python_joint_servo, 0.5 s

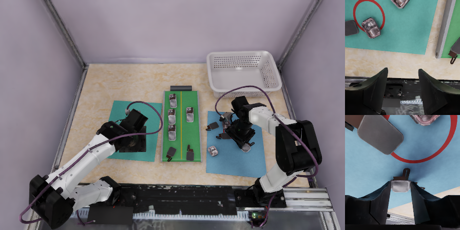R joints 13 94 54 -48 1 -30, 240 -268 20, 1 0 -100, 68 -73 1, 38. L joints -34 62 51 -61 -13 -34, 175 206 122, 37 0 -93, 1 -100 1, 55. Camera -157 25 954, 51 3 -86, 1 -100 -3
right.servo_j([0.232, 1.645, 0.942, -0.834, 0.013, -0.527])
right.gripper.move(0.038)
left.servo_j([-0.599, 1.082, 0.896, -1.056, -0.219, -0.586])
left.gripper.move(0.055)

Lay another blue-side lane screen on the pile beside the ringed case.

right.servo_j([0.240, 1.577, 1.057, -1.010, -0.003, -0.557])
right.gripper.move(0.046)
